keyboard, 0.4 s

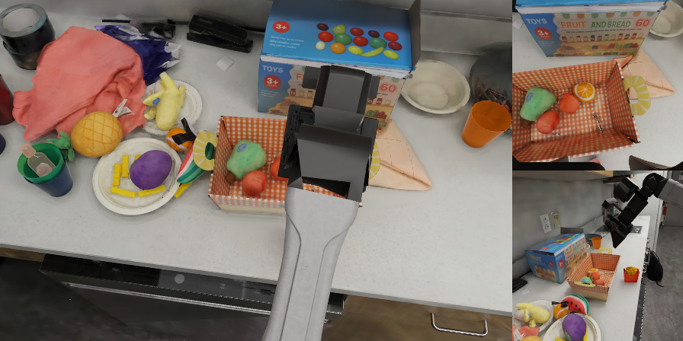R 100 568 326, 15 79 59, 98 -2 -22, 69. Camera 769, 0 86 51, 100 0 0

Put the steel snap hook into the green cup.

> f1 x1
